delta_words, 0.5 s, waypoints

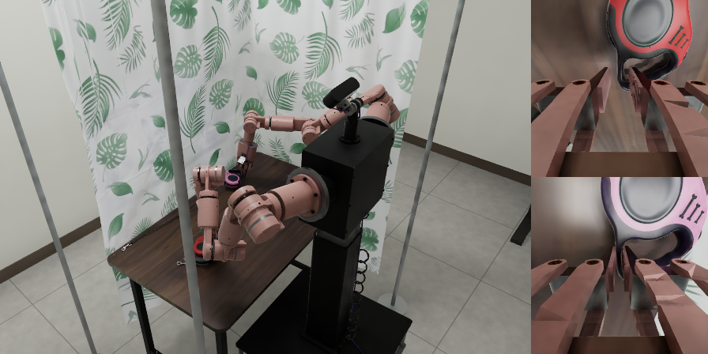R -107 1249 1847, -15 99 9, -89 -17 43, 7. L -186 1207 1346, 13 98 12, -68 0 73, 22. Camera 1295, 0 56 83, 100 0 0

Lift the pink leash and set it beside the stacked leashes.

R right 6 up 39 near 12 tipaway 0 close 7 L left 6 up 41 near 6 tipaway 0 open 2
